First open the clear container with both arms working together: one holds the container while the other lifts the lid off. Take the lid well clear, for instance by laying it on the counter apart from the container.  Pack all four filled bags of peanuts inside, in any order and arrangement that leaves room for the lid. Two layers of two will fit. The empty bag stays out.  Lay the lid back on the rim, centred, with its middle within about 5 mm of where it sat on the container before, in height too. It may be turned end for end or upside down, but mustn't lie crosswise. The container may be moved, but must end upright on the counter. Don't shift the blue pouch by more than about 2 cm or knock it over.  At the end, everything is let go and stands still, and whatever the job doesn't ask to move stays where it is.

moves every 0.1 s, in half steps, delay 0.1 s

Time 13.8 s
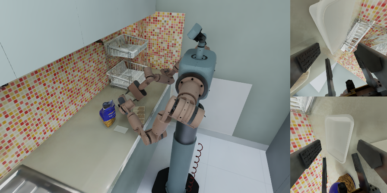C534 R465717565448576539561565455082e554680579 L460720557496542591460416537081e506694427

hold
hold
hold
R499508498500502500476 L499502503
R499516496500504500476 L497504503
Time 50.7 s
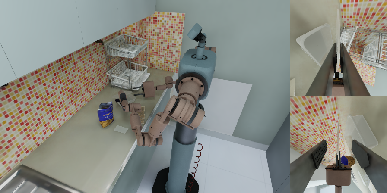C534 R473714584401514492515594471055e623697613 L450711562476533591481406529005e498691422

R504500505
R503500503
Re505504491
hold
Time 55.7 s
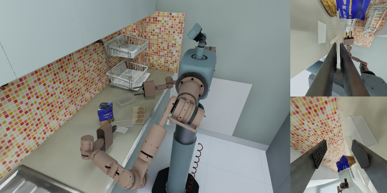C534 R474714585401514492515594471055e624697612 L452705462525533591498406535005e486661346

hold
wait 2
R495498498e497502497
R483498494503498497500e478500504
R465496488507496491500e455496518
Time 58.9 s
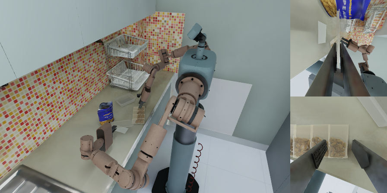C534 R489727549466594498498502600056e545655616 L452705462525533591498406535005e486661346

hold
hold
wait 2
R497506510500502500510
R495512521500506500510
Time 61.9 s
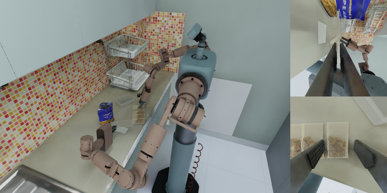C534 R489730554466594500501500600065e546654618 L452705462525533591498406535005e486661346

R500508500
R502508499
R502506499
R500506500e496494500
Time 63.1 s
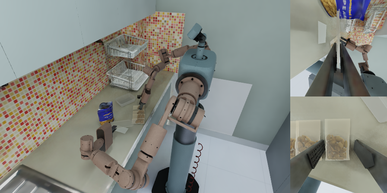C534 R489733554466594500501500600065e546654618 L452705462525533591498406535005e486661346

R500504500
R500504500
hold
hold
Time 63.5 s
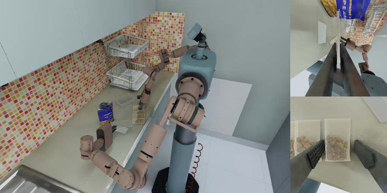C534 R489734553466594500502500600065e546655617 L452705462525533591498406535005e486661346

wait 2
R502502499500500500495
R502502499500500500495
R500500500500500500493
R500500500500500500493
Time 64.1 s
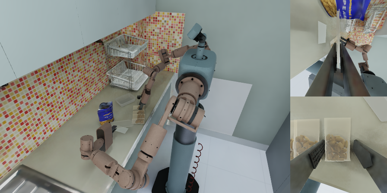C534 R489734554466594500502500600060e546655617 L452705462525533591498406535005e486661346

R500500500500500500493
R500500500500500500493
R500500500500500500493
R500500500500500500493
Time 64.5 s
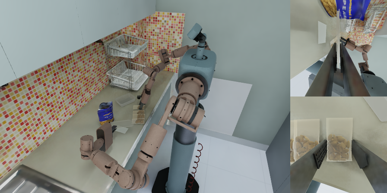C534 R489734554466594500502500600052e546655617 L452705462525533591498406535005e486661346

R500500500500500500493
R500500500500500500493
R500500500500500500493
R500500500500500500495
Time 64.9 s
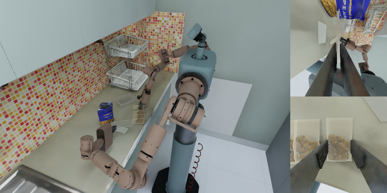C534 R489734553466594500502500600045e546655617 L452705462525533591498406535005e486661346

R500500500500500500495
R500500500500500500506
hold
R500488500
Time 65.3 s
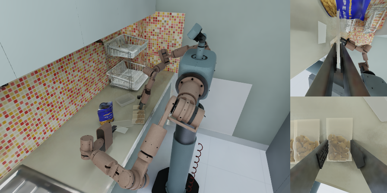C534 R489734554466594500502500600045e546654617 L452705462525533591498406535005e486661346

R500476500
R500470500
R498470501
R498470501
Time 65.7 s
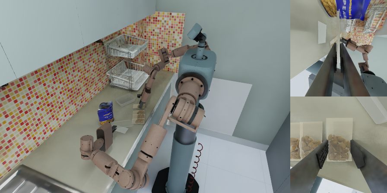C534 R490730553466594500501500600045e545653618 L452705462525533591498406535005e486661346

R500470500
R500470500
R498472501
R498484501
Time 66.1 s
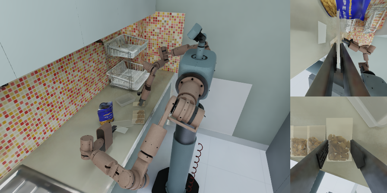C534 R490725553466594500501500600045e544650618 L452705462525533591498406535005e486661346

R500496500
hold
hold
R494498500500502500500e497498497
R475496503501508502500e494498490
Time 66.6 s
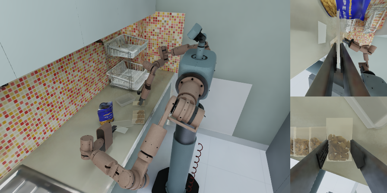C534 R489723553466594500501500600045e544649618 L452705462525533591498406535005e486661346

R454494508499516503500e488496481
R435490509500522504500e483494472
R421486512498528505500e477490464
R413484513498532505500e474488456
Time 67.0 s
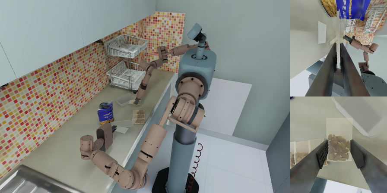C534 R479722556465593505515501599045e541648614 L452705462525533591498406535005e486661346

R411486520498534505500e474488450
R416488520497536503500e474486446
R423490524498540501500e475484441
R432492525498540501500e476482439
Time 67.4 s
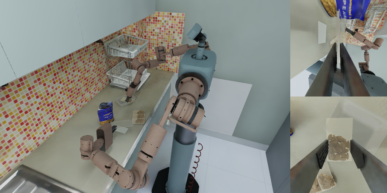C534 R461719561464593513540503592045e536645604 L452705462525533591498406535005e486661346

R447498523497536499500e479482442
R464502523499534498500e482482445
R477506522500534496500e484480444
R486508519500530496500e486482448
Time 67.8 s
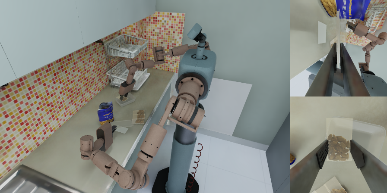C534 R452719566469593520561503579045e532642593 L452705462525533591498406535005e486661346

R496512517500524496500e492486458
R502510510500518496500e492488464
R505508507500514496500e495490472
R503504503499508498500e497494482
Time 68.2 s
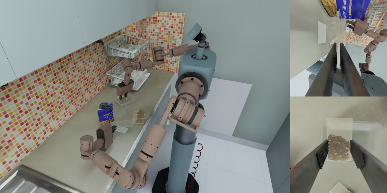C534 R451722570477594526576500565045e530639584 L452705462525533591498406535005e486661346

Re499498492
hold
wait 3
R500508500
R498518501
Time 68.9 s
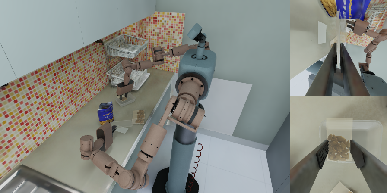C534 R451722570478594526577500564045e530638583 L452705462525533591498406535005e486661346

R500520500
R500518500
R500516500
R500514500
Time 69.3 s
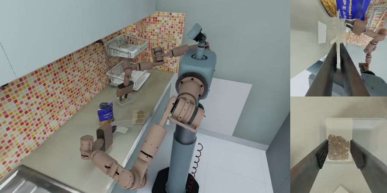C534 R451726570478594526578501563045e530639582 L452705462525533591498406535005e486661346

R500512500500502500500
R500512500
R500512500
R502510499
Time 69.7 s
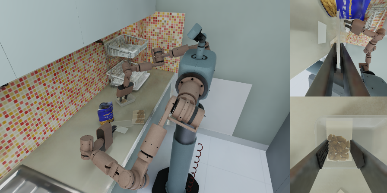C534 R450728570478594526578500563045e530640581 L452705462525533591498406535005e486661346

R502508499
R501508502
R500508500
R500508500
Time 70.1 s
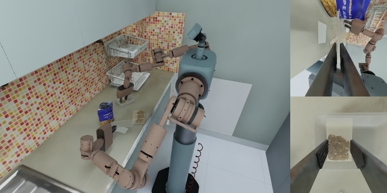C534 R451730570478594526578500563045e530641580 L452705462525533591498406535005e486661346

R500506500
R500504500
R500506500
R500506500e503510490
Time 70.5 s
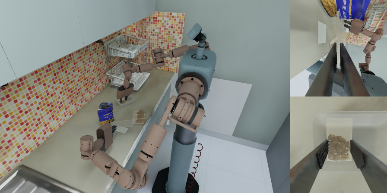C534 R451731570478594526578500562045e530641580 L452705462525533591498406535005e486661346

R500506500
R502506499
R502506499
R502506499
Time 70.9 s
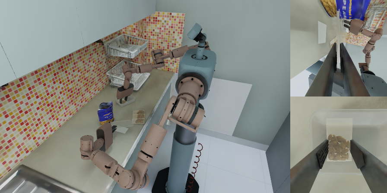C534 R450732570478594526578501563045e531643579 L452705462525533591498406535005e486661346

R500506500
R500506500
hold
hold
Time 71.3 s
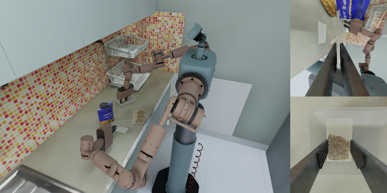C534 R451733570478594526578500562045e531643579 L452705462525533591498406535005e486661346

hold
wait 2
R501500502500500500514
R500500500500500500511
Re499494492
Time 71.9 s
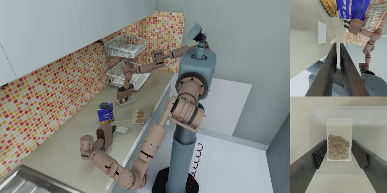C534 R451733570478594526578500563055e531643579 L452705462525533591498406535005e486661346

hold
hold
hold
R501488502
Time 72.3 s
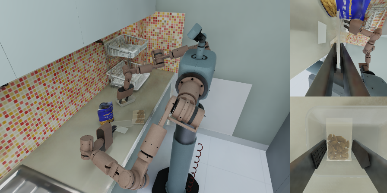C534 R451733570479594526578500563057e531642579 L452705462525533591498406535005e486661346

R500476500
R498470501
R498470501
R499470503
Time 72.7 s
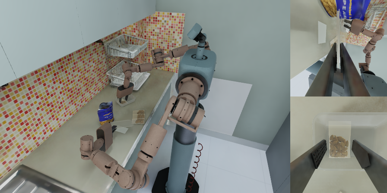C534 R451729570478594526578500563057e530641580 L452705462525533591498406535005e486661346

R500470500
R500472500
R500480500
R501492502
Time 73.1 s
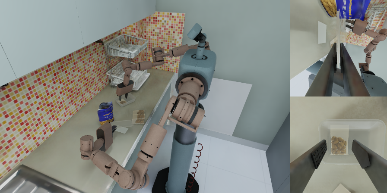C534 R451723570478594526578500563057e530639582 L452705462525533591498406535005e486661346

Re502504493
Re501504491
hold
hold
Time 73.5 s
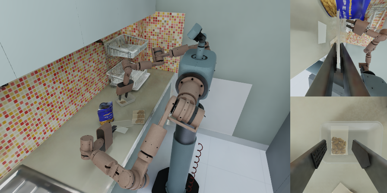C534 R450722570478594526578501563057e530639582 L452705462525533591498406535005e486661346

hold
R499498496e498496494
R493494488501492502500e501500502
R490488476502480506500e504506516
R493486462501472508500e507512528
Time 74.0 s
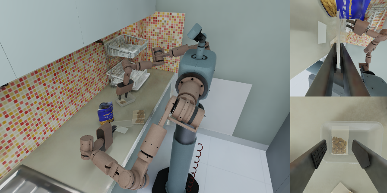C534 R450721569476594526575501566057e530640583 L452705462525533591498406535005e486661346

R503490454501466508500e508516536
R518494443502458506500e512518541
R537502436501452504500e513520544
R559510432503450501500e515520548
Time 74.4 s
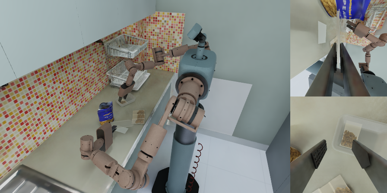C534 R451719557465592518554504584057e532643590 L452705462525533591498406535005e486661346

R581518433504450499500e517520547
R596524438503450497500e518518545
R610530446502452495500e518516545
R612530458503458492500e517514538
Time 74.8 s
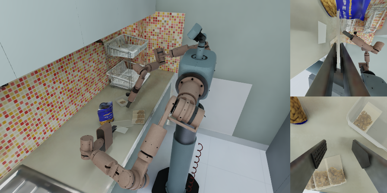C534 R469722543461592506520502598057e535646599 L452705462525533591498406535005e486661346

R600524469503464492500e514512529
R580520479502472493500e512508525
R550512491500484496500e508504516
R521506498e503502507
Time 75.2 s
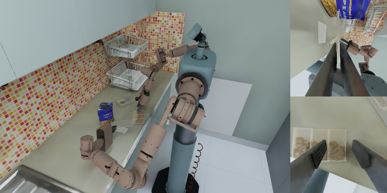C534 R487727537465594499496500600057e537648605 L452705462525533591498406535005e486661346

R504502499
hold
hold
hold
R497506510500504500509
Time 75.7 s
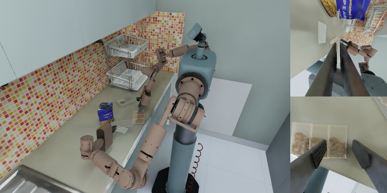C534 R489727537465594498495500600057e538649606 L452705462525533591498406535005e486661346

R495514521500508500509
R496516523500510500500
R497520514
R500524504
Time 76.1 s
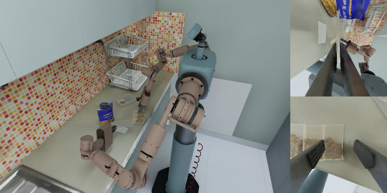C534 R488729540466594500499500600065e539650607 L452705462525533591498406535005e486661346

R500516511
R497504520
R495500526
R496500527
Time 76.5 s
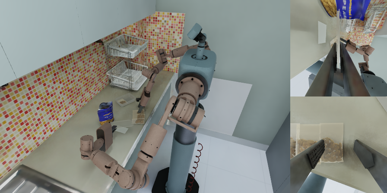C534 R488732542465594499500501600065e540651608 L452705462525533591498406535005e486661346

R498490516
R498480507
R500476500
R501476497
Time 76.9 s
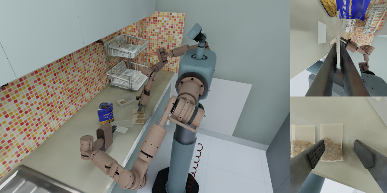C534 R488731545466594500500500600065e541650611 L452705462525533591498406535005e486661346

R504486490
R507494484
R504498488
R503502490
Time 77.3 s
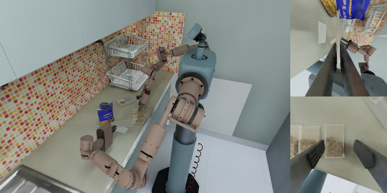C534 R488728544466594500500500600065e540648610 L452705462525533591498406535005e486661346

R504504490
R506504487
R504504490
R502506495
